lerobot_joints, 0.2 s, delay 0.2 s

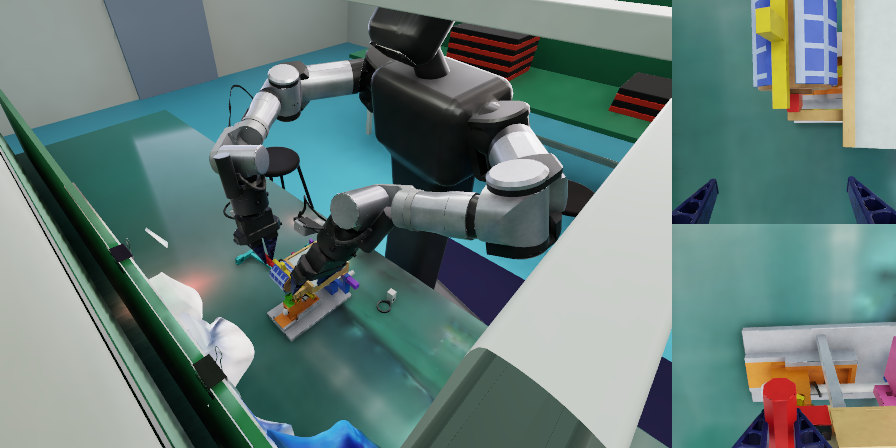R joints -93 -36 84 -61 -105 69 33, 459 -48 171, -1 14 -99, -98 -17 -1, 15. L joints -87 70 -85 -117 -110 -49 -85, 425 116 209, 35 -31 -88, -93 -17 -32, 76. Camera 644 618 871, -39 -65 -65, -86 51 0
{"right_j1.pos": -93.3, "right_j2.pos": -36.1, "right_j3.pos": 84.0, "right_j4.pos": -61.4, "right_j5.pos": -105.1, "right_j6.pos": 68.6, "right_j7.pos": 33.3, "right_grip.pos": 15, "left_j1.pos": -86.9, "left_j2.pos": 70.3, "left_j3.pos": -85.4, "left_j4.pos": -116.6, "left_j5.pos": -110.4, "left_j6.pos": -48.7, "left_j7.pos": -84.9, "left_grip.pos": 74}

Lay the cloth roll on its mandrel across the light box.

{"right_j1.pos": -92.4, "right_j2.pos": -35.8, "right_j3.pos": 84.3, "right_j4.pos": -61.0, "right_j5.pos": -104.9, "right_j6.pos": 67.9, "right_j7.pos": 32.9, "right_grip.pos": 0, "left_j1.pos": -86.9, "left_j2.pos": 70.4, "left_j3.pos": -85.4, "left_j4.pos": -116.6, "left_j5.pos": -110.4, "left_j6.pos": -48.7, "left_j7.pos": -84.9, "left_grip.pos": 74}
